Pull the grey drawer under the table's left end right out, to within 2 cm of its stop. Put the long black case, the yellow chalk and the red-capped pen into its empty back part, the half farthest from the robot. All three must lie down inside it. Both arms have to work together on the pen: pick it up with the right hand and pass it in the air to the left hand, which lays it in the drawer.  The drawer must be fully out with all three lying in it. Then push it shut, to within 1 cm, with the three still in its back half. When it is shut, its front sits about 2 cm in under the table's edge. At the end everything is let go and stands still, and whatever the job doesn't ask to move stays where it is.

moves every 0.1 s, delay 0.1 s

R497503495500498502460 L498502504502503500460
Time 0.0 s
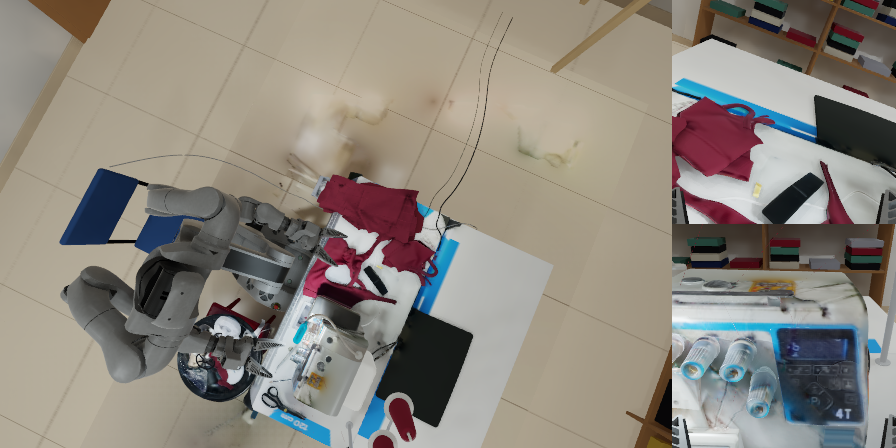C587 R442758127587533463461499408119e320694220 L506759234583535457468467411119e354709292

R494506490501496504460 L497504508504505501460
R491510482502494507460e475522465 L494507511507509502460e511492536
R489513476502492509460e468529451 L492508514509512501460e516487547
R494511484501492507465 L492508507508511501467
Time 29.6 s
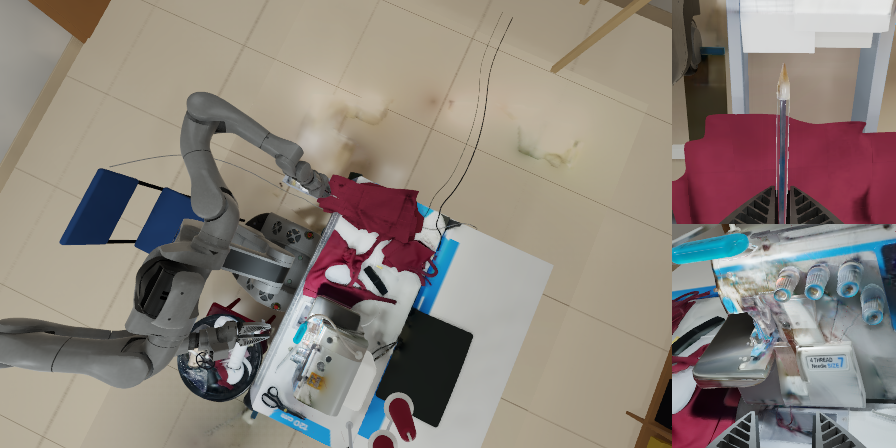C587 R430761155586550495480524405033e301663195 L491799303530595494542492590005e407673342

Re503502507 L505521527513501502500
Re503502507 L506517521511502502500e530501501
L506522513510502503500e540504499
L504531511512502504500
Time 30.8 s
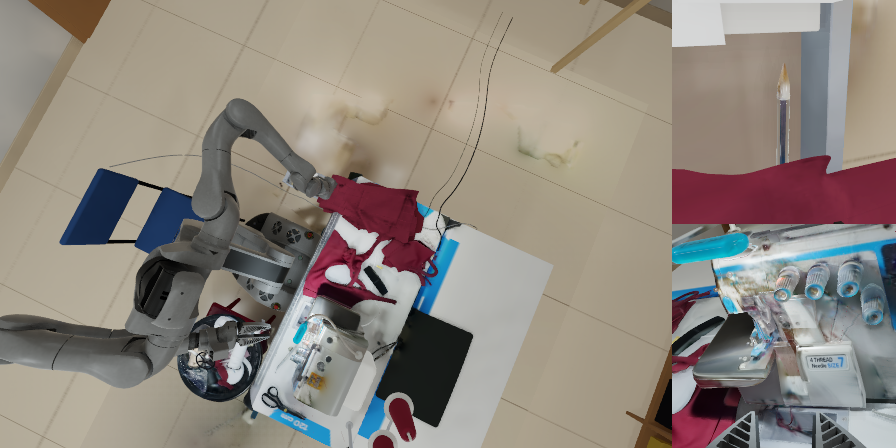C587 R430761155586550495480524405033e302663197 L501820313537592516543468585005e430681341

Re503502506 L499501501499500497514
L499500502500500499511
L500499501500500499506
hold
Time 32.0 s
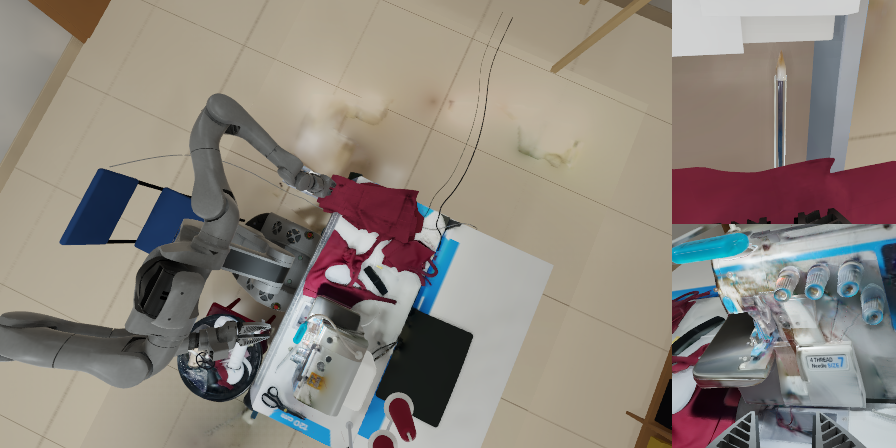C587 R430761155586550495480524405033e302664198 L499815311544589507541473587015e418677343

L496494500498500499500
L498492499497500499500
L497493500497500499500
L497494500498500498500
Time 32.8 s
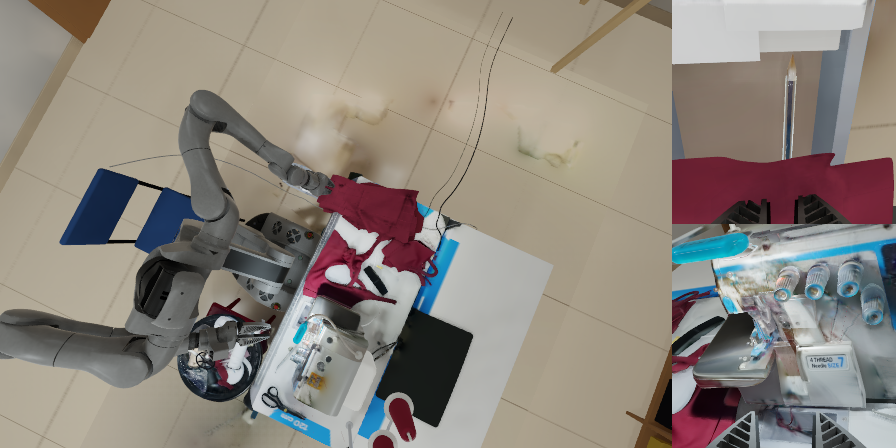C587 R430761155586550495480524405033e303664200 L496811310547588501539478589015e410672343

L499496500
L499498501
hold
hold
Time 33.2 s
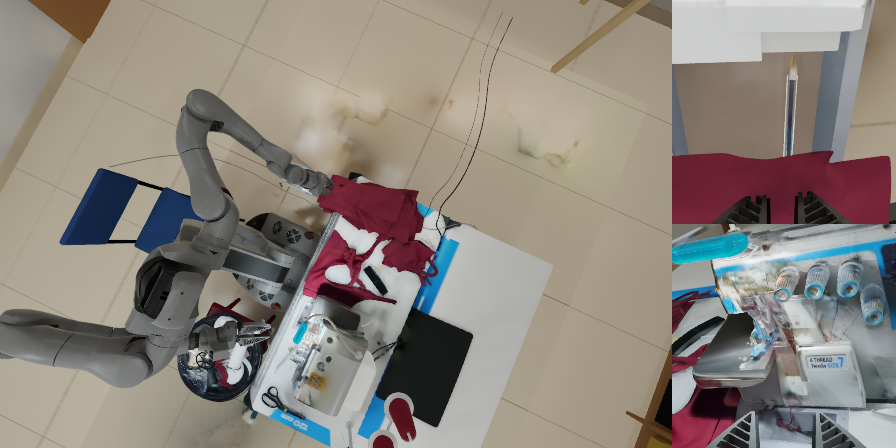C587 R430761155586550495480524405033e303664200 L496810310548588500539479589015e408670343

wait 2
L503493497
L505486493498500501500
L507474484496499502500
L508465478495498503500
L511463472494498504506
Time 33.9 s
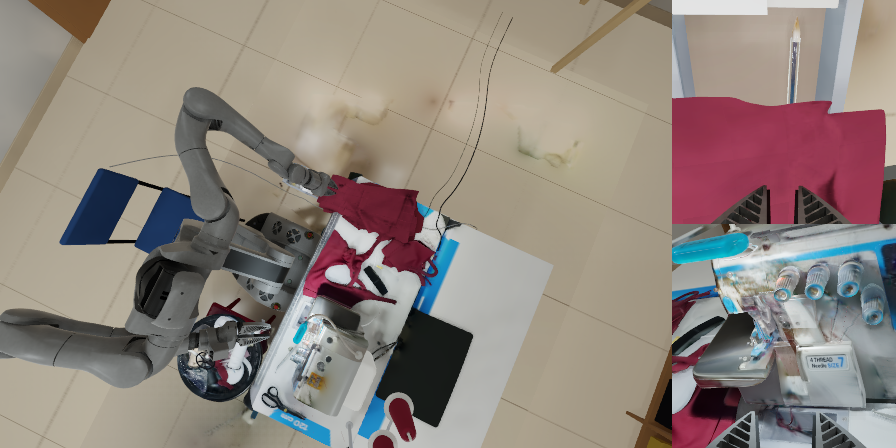C587 R430761155586550495480524405033e303664200 L500801305548588497539482590015e408668342

L514465468494499504506
L515475467495500503500
L515483467496500503500
L516486470496499502500
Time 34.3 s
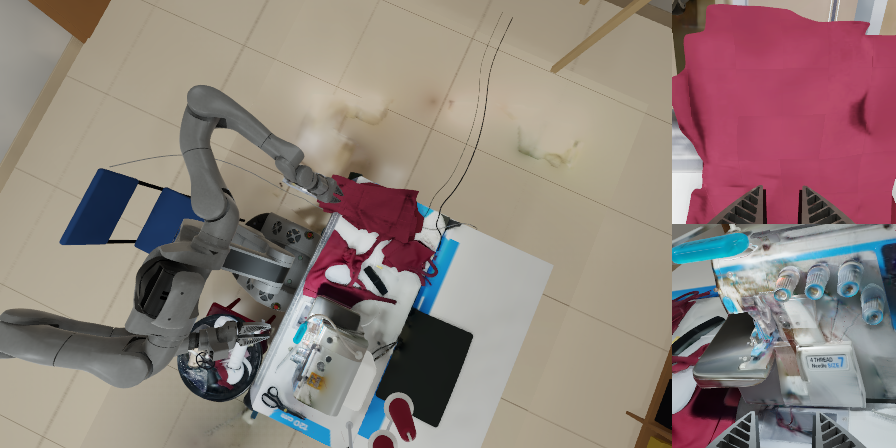C587 R430761155586550495480524405033e303664200 L506788294544590491537491592020e412666342

L517489469497500502500
L517491469497500503500
L517492468497500503500
L518494468499500503500
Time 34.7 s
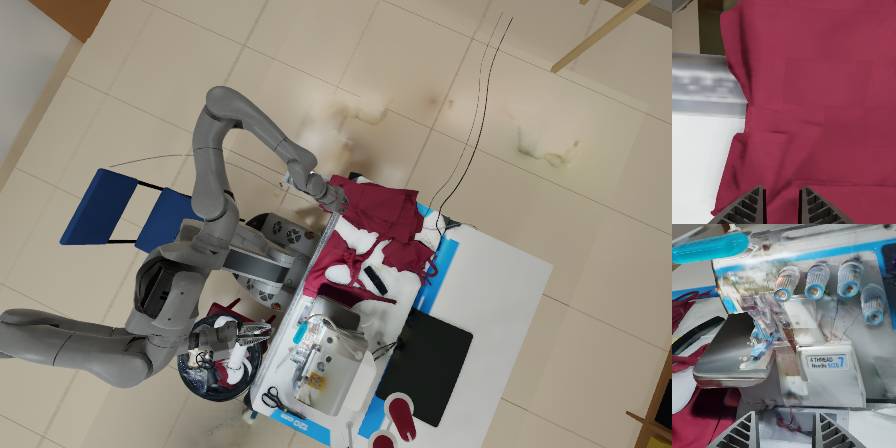C587 R430761155586550495480524405033e303664200 L512783282541590488536496593020e424667342

L519495466500501504500
L519495465499501504500
L518498466500501505500
L518499466501501505500
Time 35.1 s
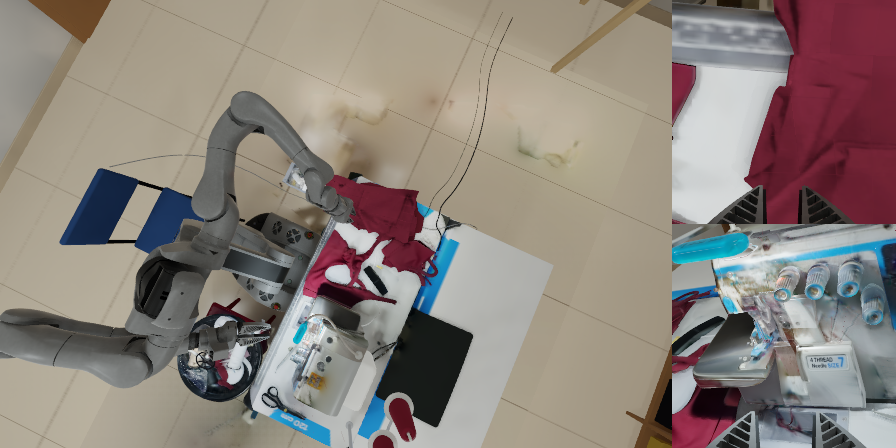C587 R430761155586550495480524405033e303664200 L520781270536592488536499593020e441667337

L517500466502501505500
L512500473501501504500
L508501480501501504500
L504501487501501503500
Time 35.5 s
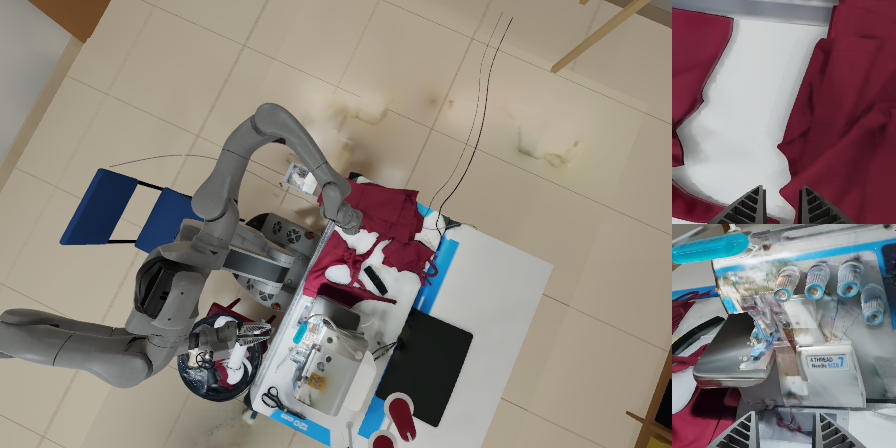C587 R430761155586550495480524405033e303664200 L526781259531595489536499593020e455668330

L505498489
L511491488500501500500
L519483484500500499500
L523480482e515518493
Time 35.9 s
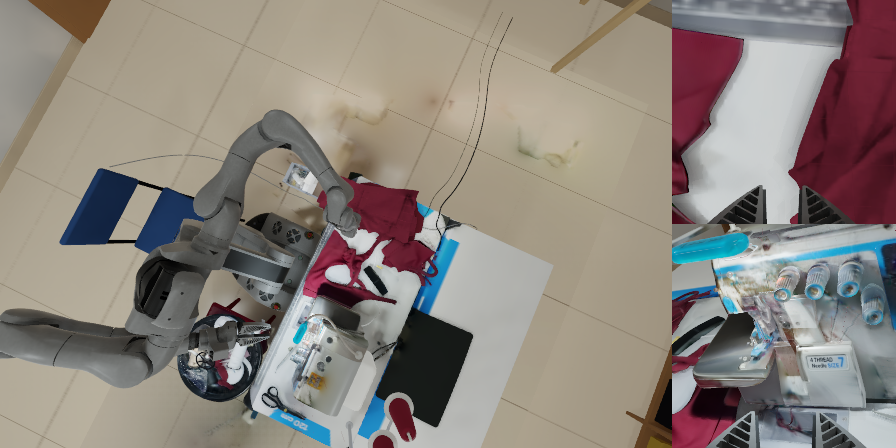C587 R430761155586550495480524405033e303664200 L523786258525596491537499593020e459673328

L525480480499501498500e517514492
L525479478e519512491
L525479478498501498500e520510491
L525479476498501498500e522506489
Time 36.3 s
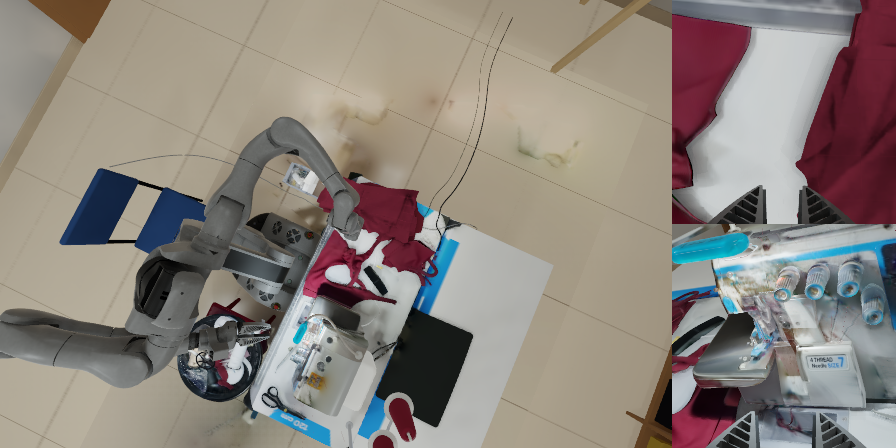C587 R430761155586550495480524405033e303664200 L525787255523597493537498593020e464679325

L525479476499501499500e523511489
L527480473499500499500e527521486
L528481468498501500500
L527482465498501500500
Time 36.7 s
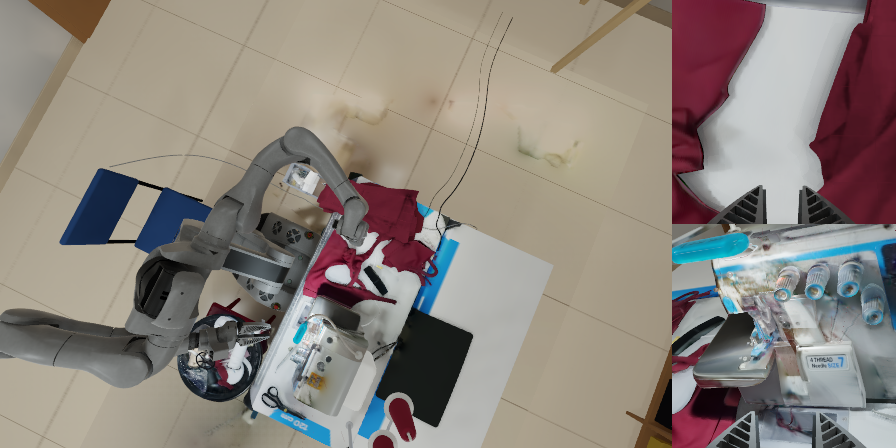C587 R430761155586550495480524405033e303664200 L529786249519598495537497593020e473684320

L523487470499501501500
L530484469499500500500
L530489466499500501500
L530492462499500502500
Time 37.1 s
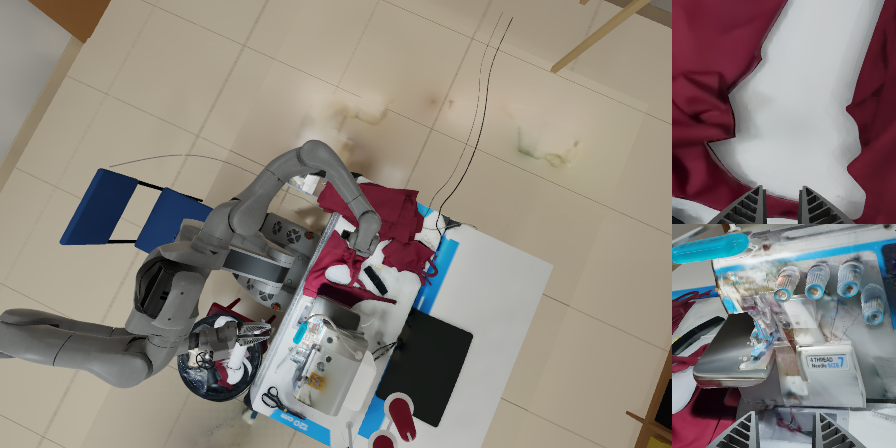C587 R430761155586550495480524405033e303664200 L535787240514599497538497592020e485685310

L527498461499500503500
L522500464500501504500
L518505468501501504500e524495456
L516505470500501504500
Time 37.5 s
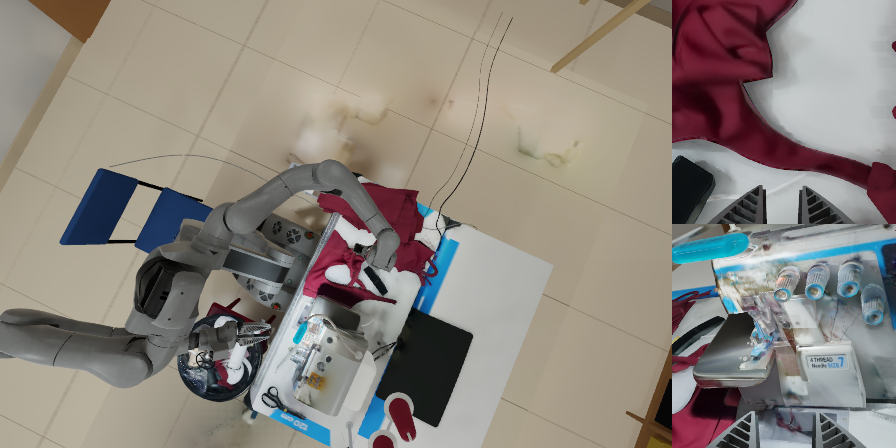C587 R430761155586550495480524405033e303664200 L543790228508600499538498592020e496684294

L515503474500501503500
L511504481
L508504484500501502500e509488471
L506504488501500502500e507485473
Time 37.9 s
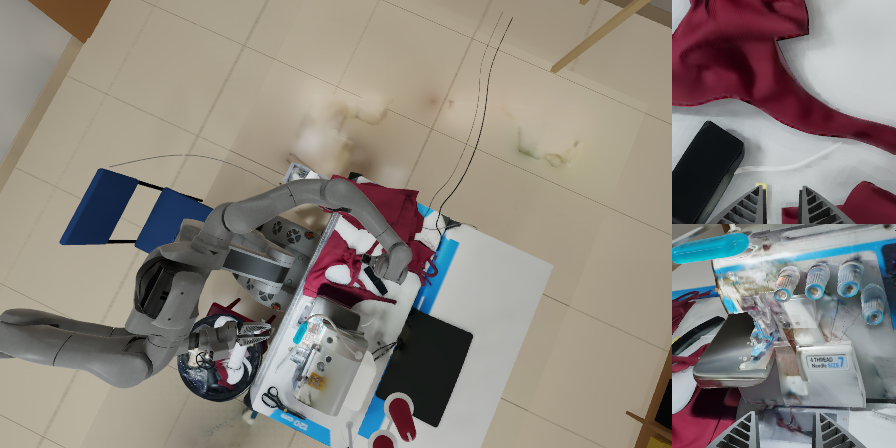C587 R430761155586550495480524405033e303664200 L547793219503600500539499592020e502684280

L512495488500500500500
L507497489
L504501494500501501500
L503501495e503488482
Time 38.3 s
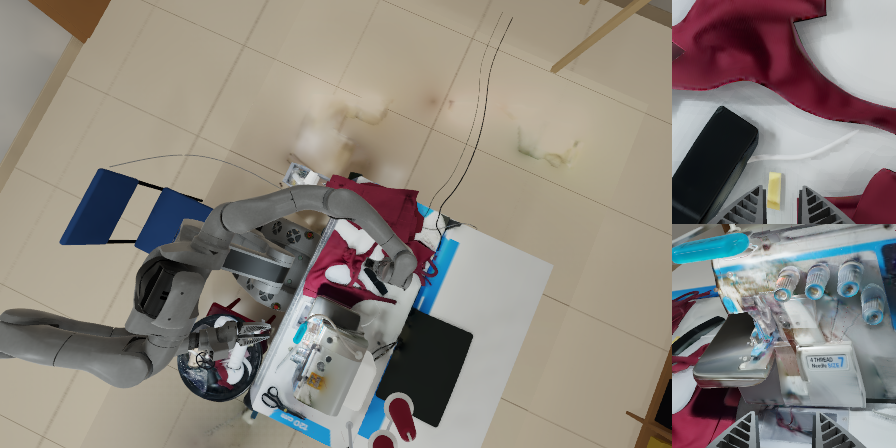C587 R430761155586550495480524405033e303664200 L550794215502600500539499592020e504680272

L503501495e502485482
L509494492499499500500
L508496493
L502499496
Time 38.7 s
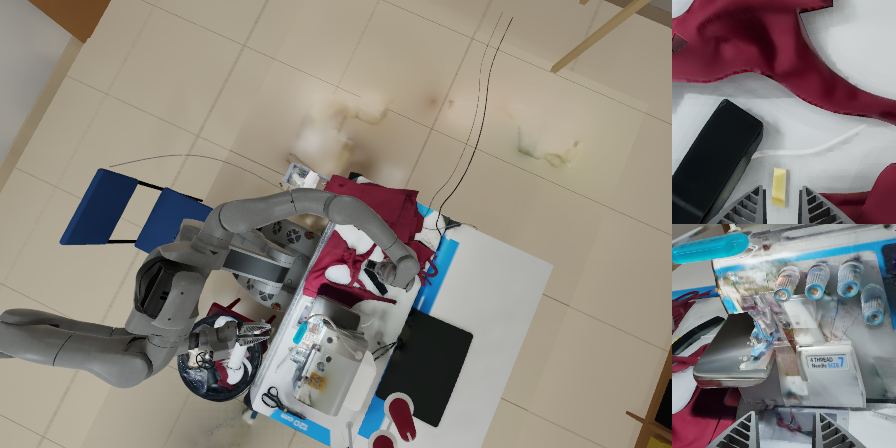C587 R430761155586550495480524405033e303664200 L551795214500600500539499592020e504677267

hold
Le500494495
Le500494495
L503495496
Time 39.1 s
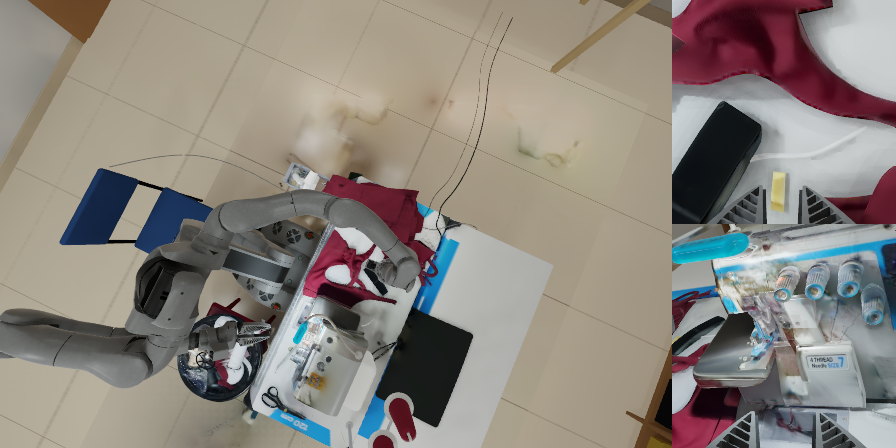C587 R430761155586550495480524405033e303664200 L551796214500600501539499592020e505676265

L500499497
L498502501
L498501501
hold
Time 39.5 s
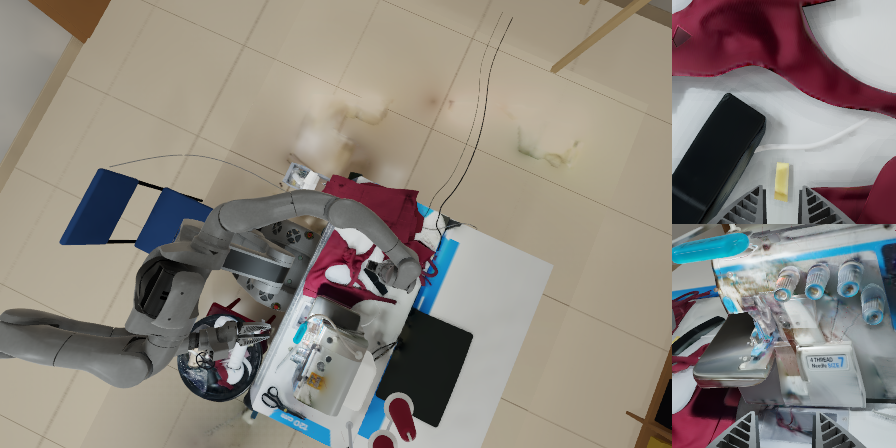C587 R430761155586550495480524405033e303664200 L552795213500600501539499592020e505676264

hold
hold
hold
L500502500
L500505500500501500500
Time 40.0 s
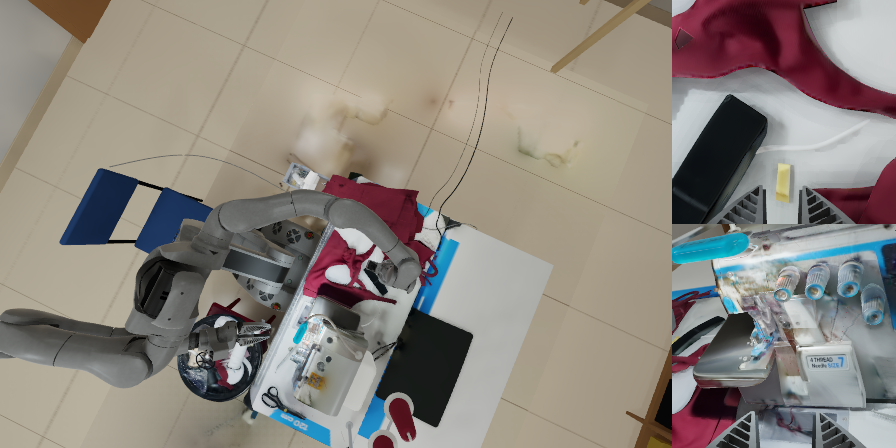C587 R430761155586550495480524405033e303664200 L551795213500600500539500592020e505675264

L500506501
L500505502
L500505502501502500500e500498493
L500507502e500498493
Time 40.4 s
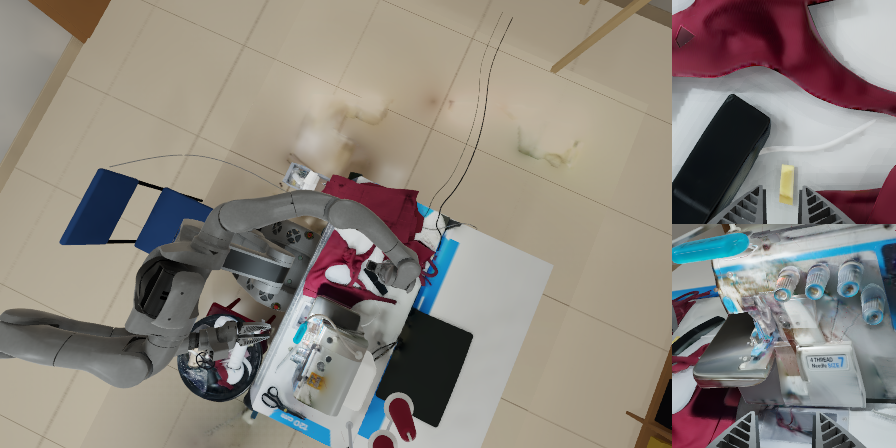C587 R430761155586550495480524405033e303664200 L551797213500600500539500592020e505676264

L502504501
L502503501
L502505502501502499500
L501506502
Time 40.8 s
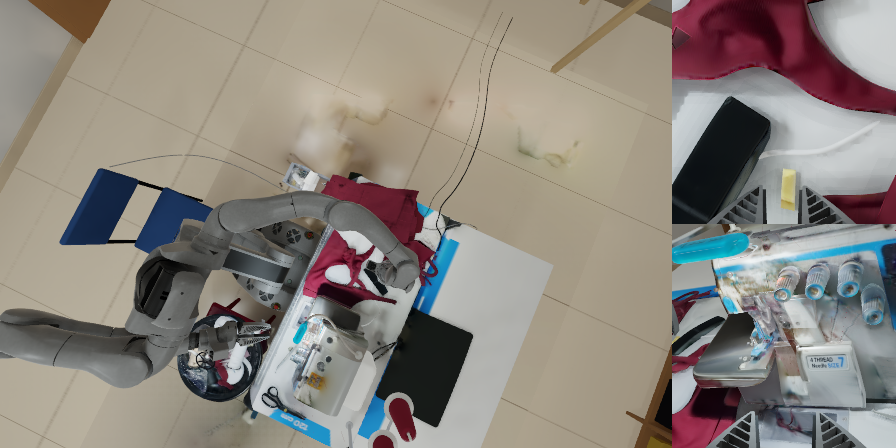C587 R430761155586550495480524405033e303664200 L551798212500600500541500591020e505676262

L499507502
L499505502
L500506502e500498493
L501506501e500498492
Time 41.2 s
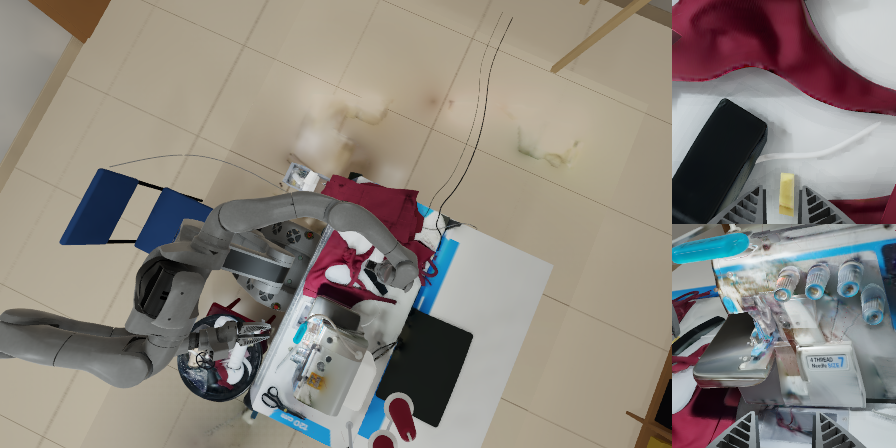C587 R430761155586550495480524405033e303664200 L550801213500600500542500591020e505676262

L504502498
L504503501
L503504502
L501504502
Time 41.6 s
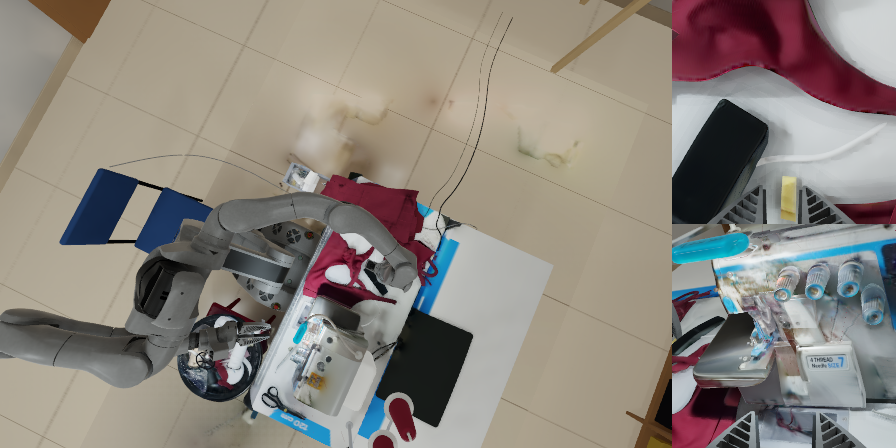C587 R430761155586550495480524405033e303664200 L551802212500600500542500591020e505676260

L501503502
L501503502
L501503502
L501503502e500497494
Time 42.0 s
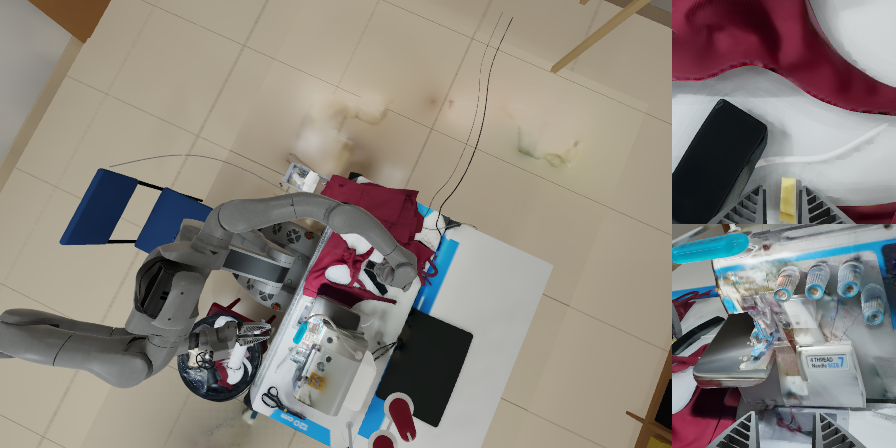C587 R430761155586550495480524405033e303664200 L551803213500600500542500591020e505676260

L501503502e500496493
L503499498
L502500498
hold
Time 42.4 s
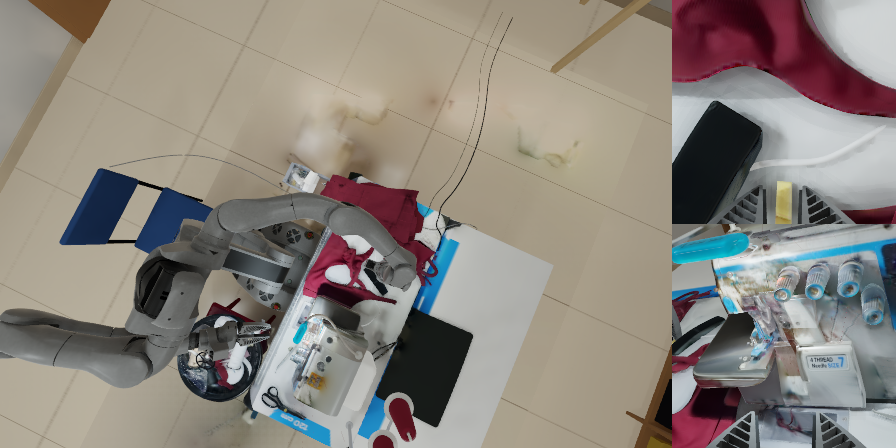C587 R430761155586550495480524405033e303664200 L551804213500600500542500591020e505675259

L501502501
L501502501
L501503501
L501503502
L502503502
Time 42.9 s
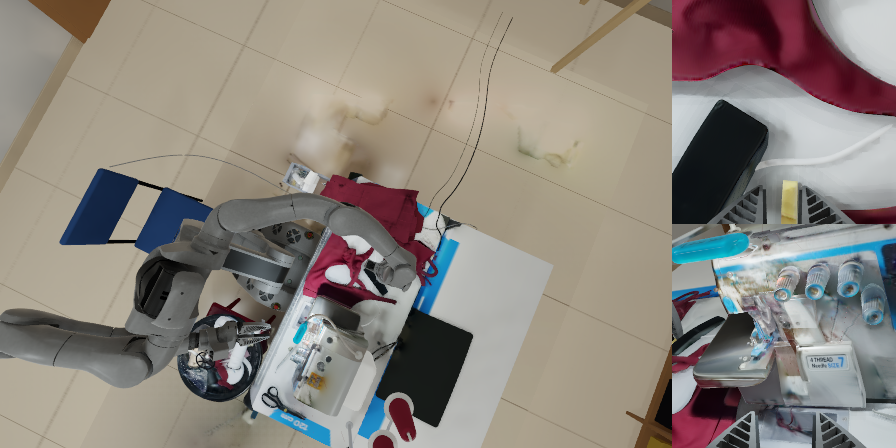C587 R430761155586550495480524405033e303664200 L551804212500600500542500591020e504675258

L500500500500500500500
hold
L500499501
hold
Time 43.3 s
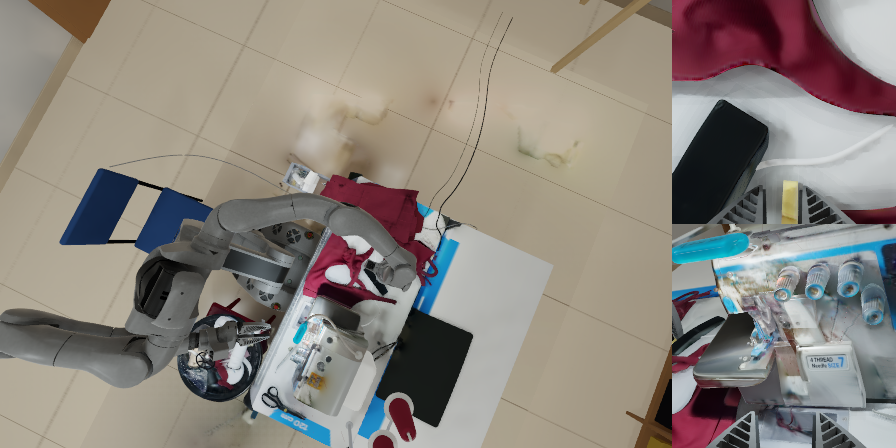C587 R430761155586550495480524405033e303664200 L551804212500600500542500591021e504675258

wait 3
L501501500
L500502500501501500500
hold
L499502501
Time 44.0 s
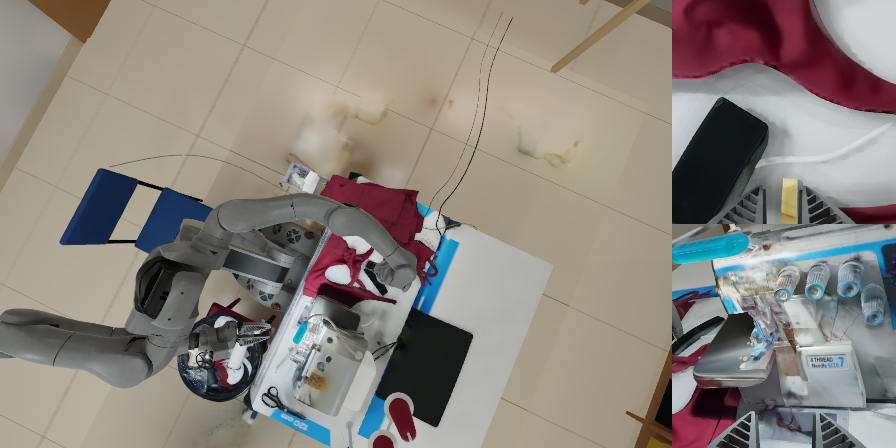C587 R430761155586550495480524405033e303664200 L551804212500600500542500591021e504675258

L500502502501501500488
L500502502501501500488
L499501501501501500495
hold
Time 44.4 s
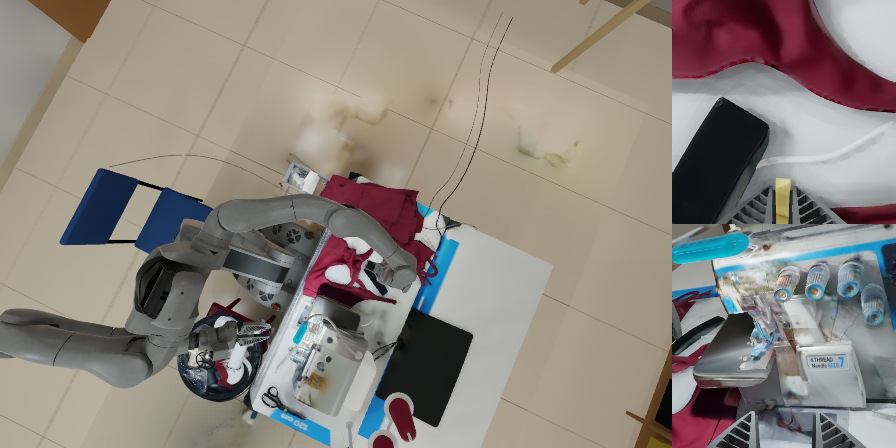C587 R430761155586550495480524405033e303664200 L551804212500600501542499591009e504675257

hold
hold
L499496502
L499492503
L498480504
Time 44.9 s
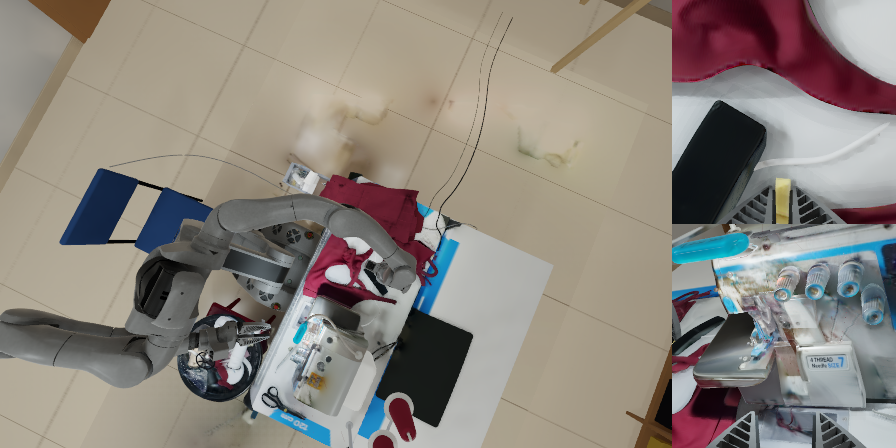C587 R430761155586550495480524405033e303664200 L551803213500600502543498590009e504675258

L498470504
L501478502
L502490500
L500497499
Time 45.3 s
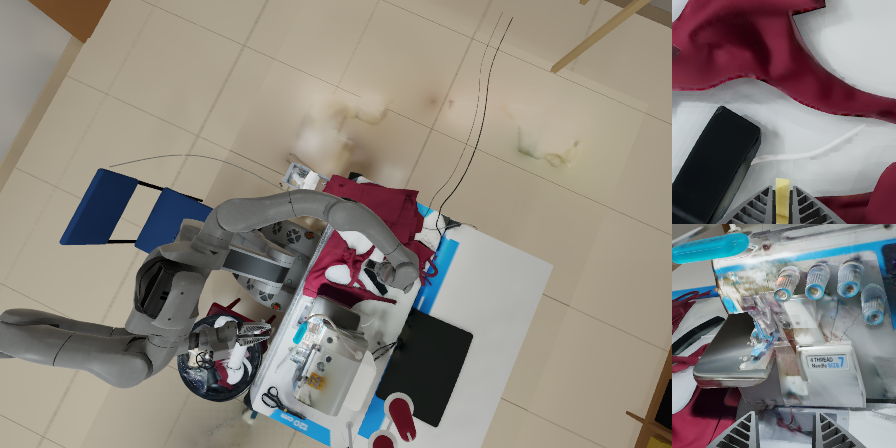C587 R430761155586550495480524405033e303664200 L550796214500600502543498590009e504671262

L499498499
L499498499
L500498498
hold
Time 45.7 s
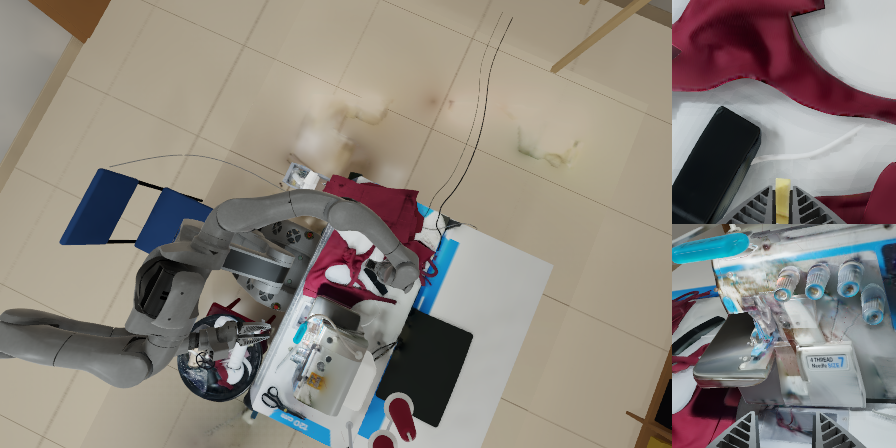C587 R430761155586550495480524405033e303664200 L550796214500600501543499590009e504670262

hold
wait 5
L494497507499500501495
L489495514499500502495
L485492524500500504495
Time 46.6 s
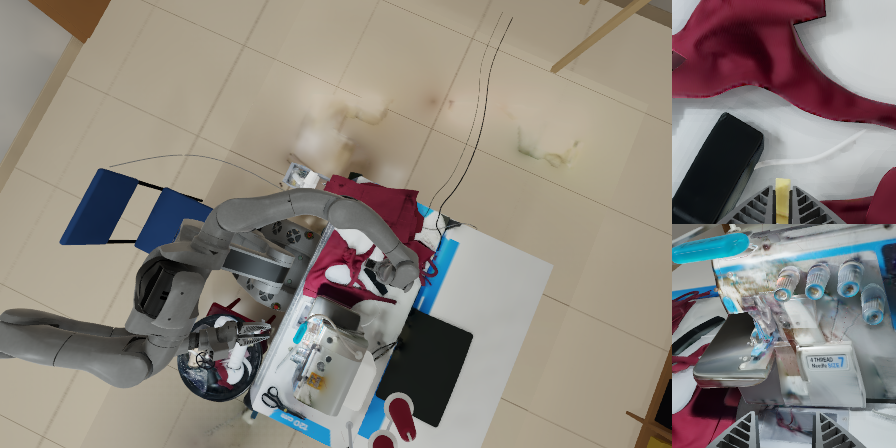C587 R430761155586550495480524405033e303664200 L548794216498600501544500590008e504669266

L482490528499500505509
L481489529499500505500
L480491530499500505500
L480493530499500505500
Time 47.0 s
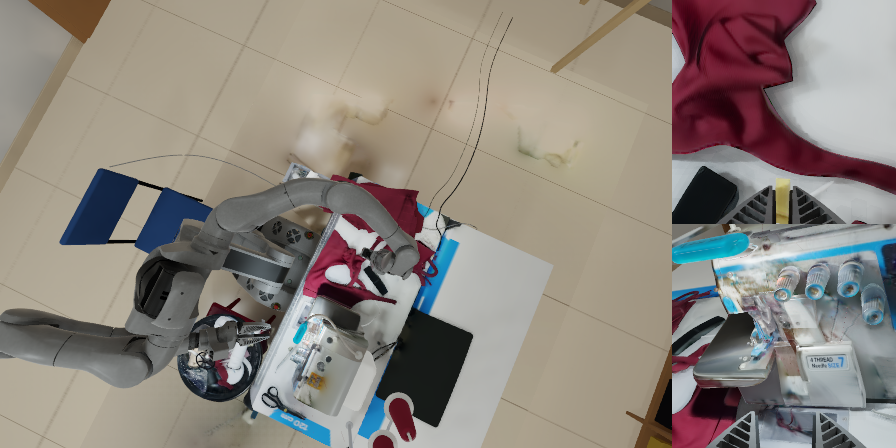C587 R430761155586550495480524405033e303664200 L541791226492600500544504590009e503667275

L479494531500500505500
L488496519500500503500
L488498519500501503500
L482499526500501505500
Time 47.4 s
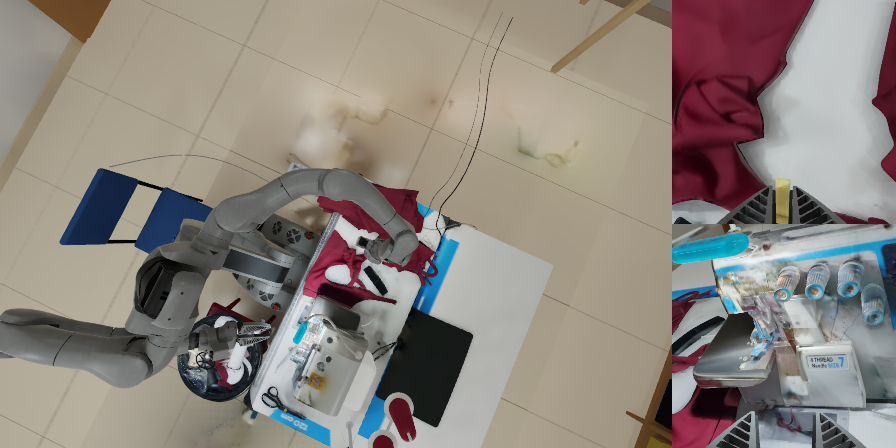C587 R430761155586550495480524405033e303664200 L534789236486599500544506590009e501666283

L479500532500500506500
L488500519499500503500
L487500519499500503500
L483502527500501505500e494498513
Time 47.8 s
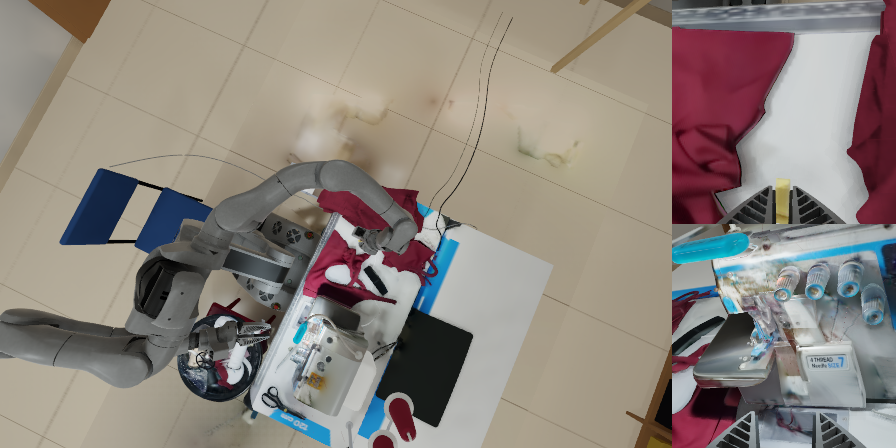C587 R430761155586550495480524405033e303664200 L528789244480598499544510589009e499666289

L480503534501501506500e494499514
L491500520
L491500520500500502500
L483502527500501504500
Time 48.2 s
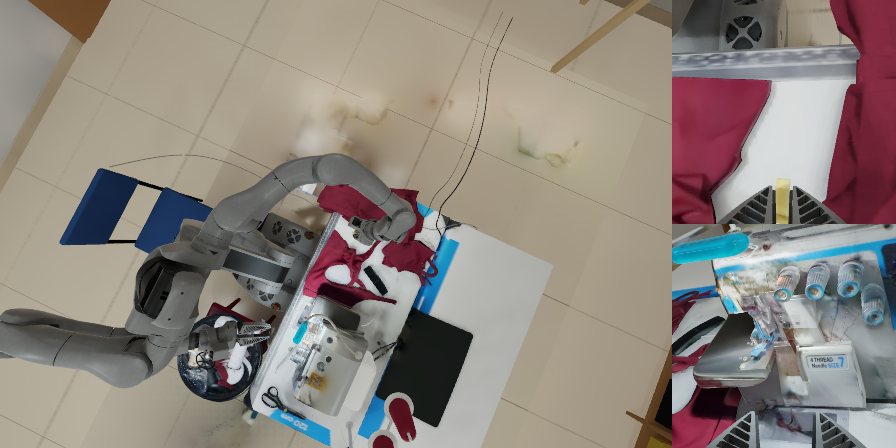C587 R430761155586550495480524405033e303664200 L520790255473596500544513589009e497665293

L486496528499501504500
L497494513
L497495513499501501500
L486500525500501504500
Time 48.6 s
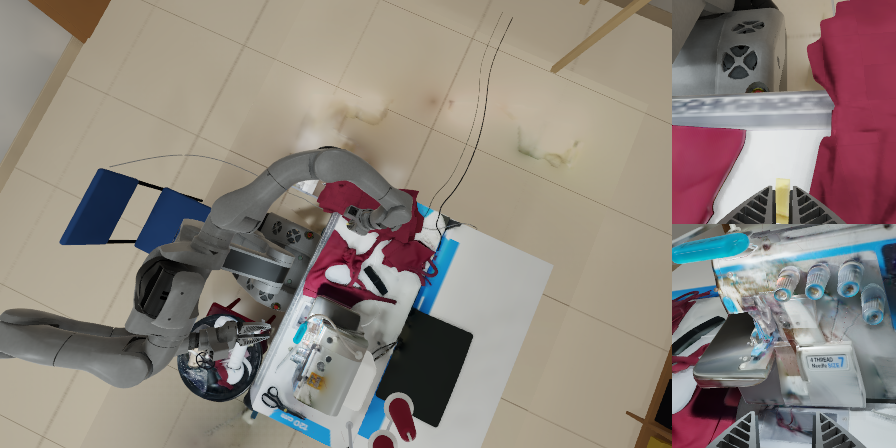C587 R430761155586550495480524405033e303664200 L514790264467594499543516589009e496659293

L484499529500501504500
L493498515
L491499516500501502500e498494501
L484501526500501505500e498495501
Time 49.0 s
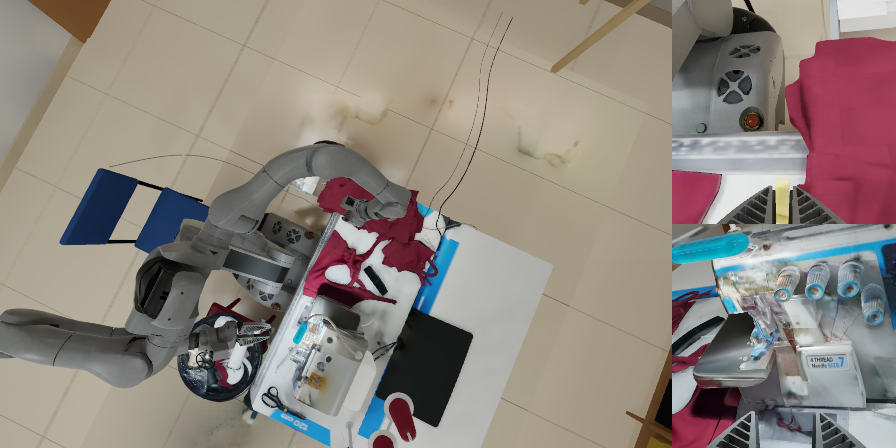C587 R430761155586550495480524405033e303664200 L508790274462592500543518589009e495656294

L485500527500501504500
L492501515
L488502518499501503500
L482503526499501505500e498500503
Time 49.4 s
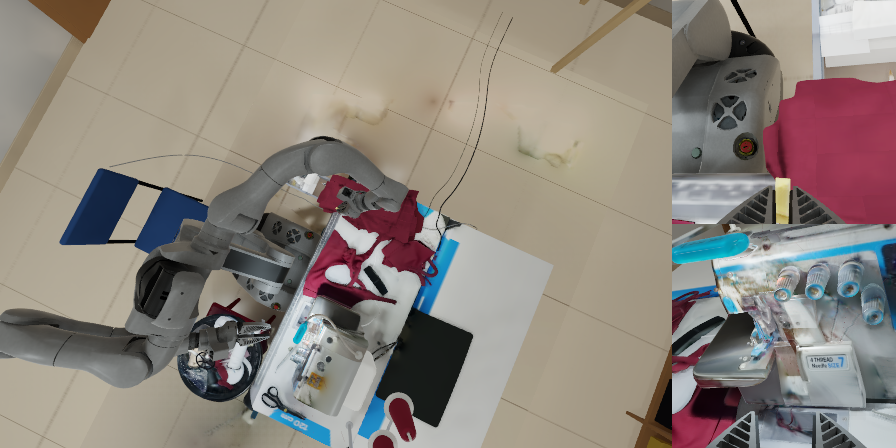C587 R430761155586550495480524405033e303664200 L502791283457590500543520588009e493655296

L479504529500501506500e498500504
L486508525499502504500
L481514525498501504500
L481515522498501504500
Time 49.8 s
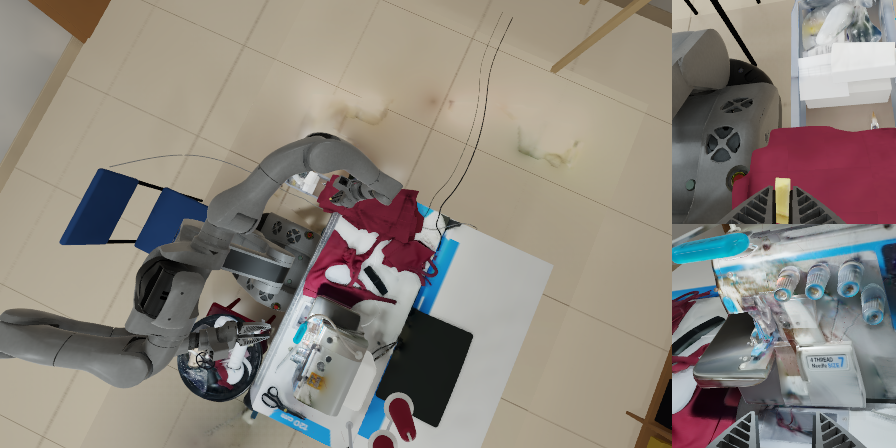C587 R430761155586550495480524405033e303664200 L494793295450586500542524588009e493657298

L483520517498501503500
L483527516498501503500
L486522513
L488521511498500502500
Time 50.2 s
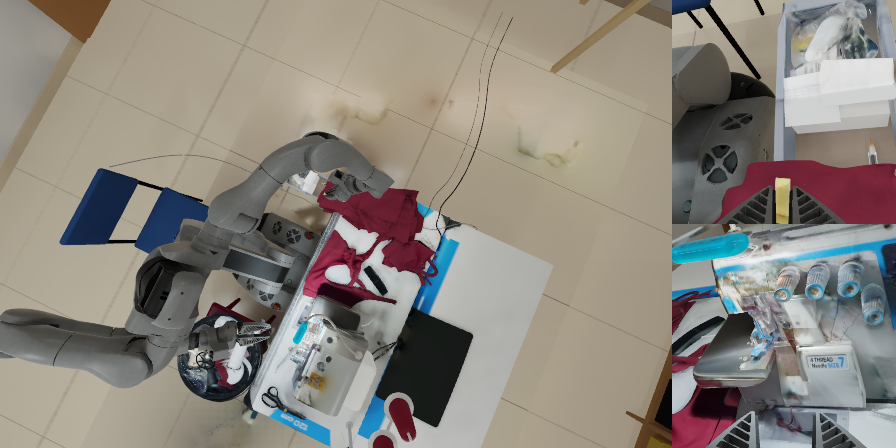C587 R430761155586550495480524405033e303664200 L488801301446584498541528587009e493662300

L489523509
L488524509498500501500e499519506
L490523507e499519505
L489521508499500501500
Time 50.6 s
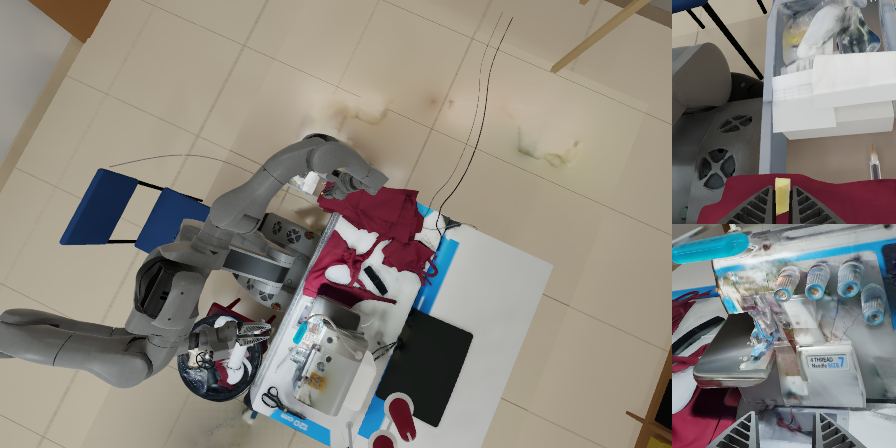C587 R430761155586550495480524405033e303664200 L484809303445583495541532586009e493668300

L490520507499501501500
L493519504
L495518502
L496517500
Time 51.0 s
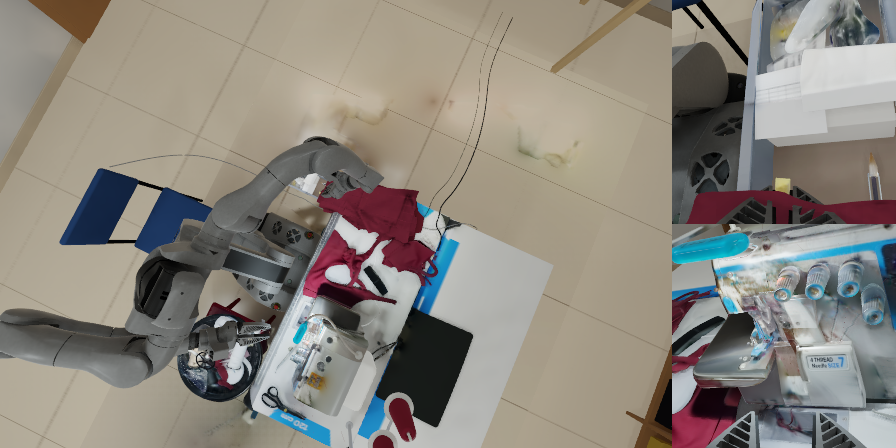C587 R430761155586550495480524405033e303664200 L482816305444583495541533585009e494674300

L497516501
L497510501500500501514
L498504501500500501509
Le497502505
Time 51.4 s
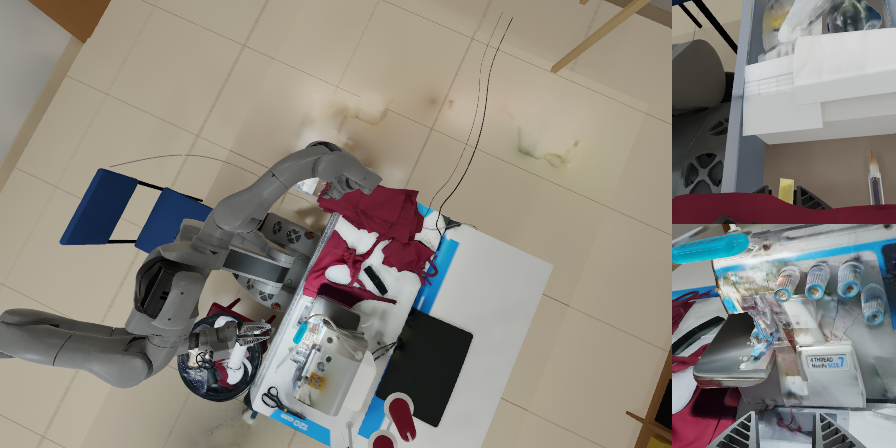C587 R430761155586550495480524405033e303664200 L481821305444582495540533586016e495678298

Le497501506
L494501505
L496501504
L503495498
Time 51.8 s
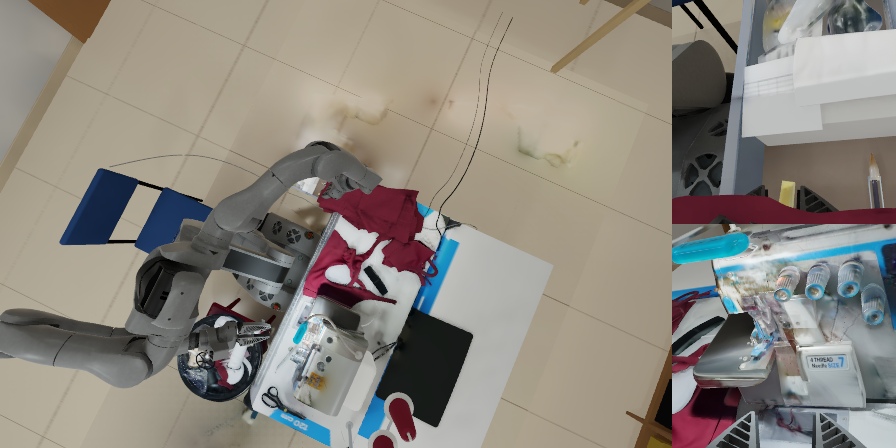C587 R430761155586550495480524405033e303664200 L480821305443582495540533586018e495678298

L504490499500501499500
L506484500501500499500
L508481500502500498500
L510480500502500498500
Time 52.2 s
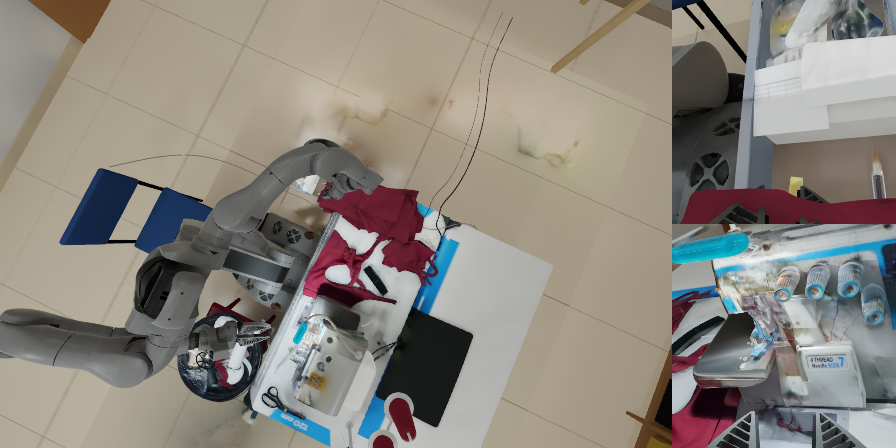C587 R430761155586550495480524405033e303664200 L482817305444583495540532586018e494675300

L510480499502500499500
L509480500502500499500
L509480500502500499500
L507488500
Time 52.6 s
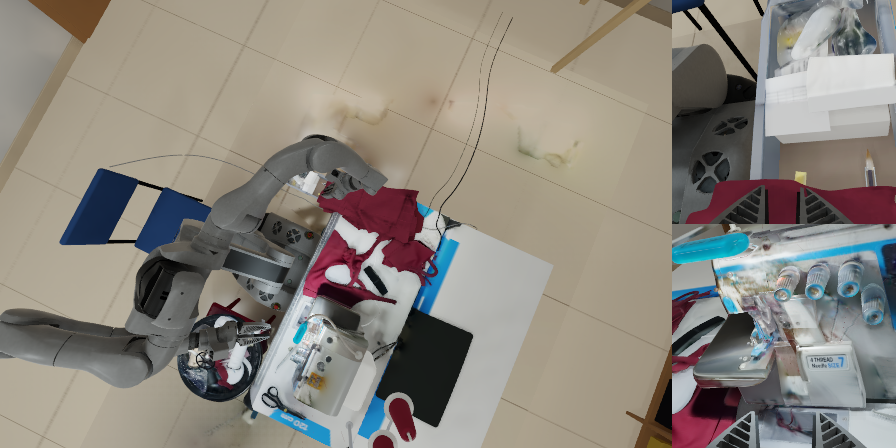C587 R430761155586550495480524405033e303664200 L485809304445583497541530586018e493670302

L504496501
L500500503
L500500503
L501500503
L501500503
